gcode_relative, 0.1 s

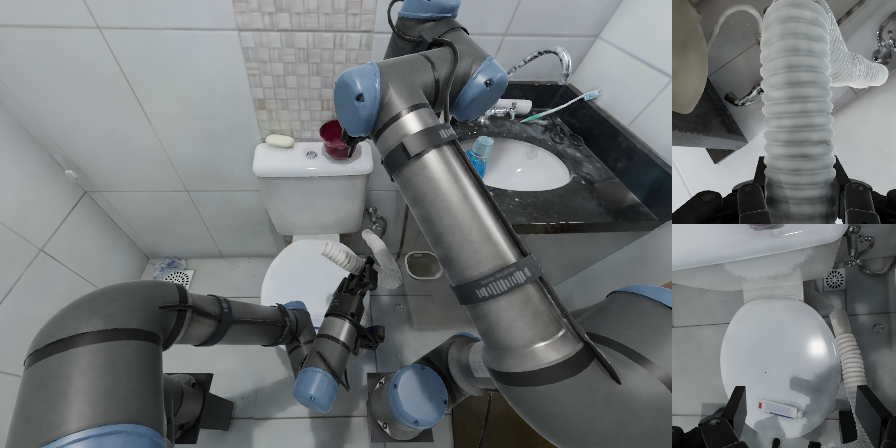R 439 -196 899, 15 18 -97, -5 -98 -19, 74. L 269 -199 701, 92 -37 -13, 11 55 -83, 41. Camera -76 -115 1300, 62 -2 -78, -1 -100 2

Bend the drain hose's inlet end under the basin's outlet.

T1 G91 G1 X0.0 Y0.4 Z-2.7 A-0.2 B0.2 C0.1 S74.0
T2 G91 G1 X9.7 Y-19.8 Z-15.0 A1.1 B-3.2 C-1.9 S0.0
